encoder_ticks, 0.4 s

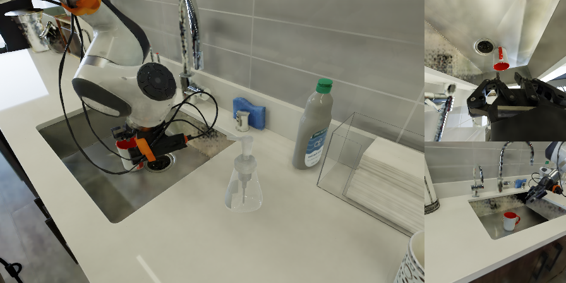R joints -7 14 4 -135 67 134 -128, 519 100 33, 17 67 -73, -95 31 7, 43. Camera 221 -470 463, 58 53 -61, 65 -76 -4
1964,2205,2099,517,2814,3574,591,43

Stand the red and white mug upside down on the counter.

1963,2411,2114,613,2898,3591,415,44
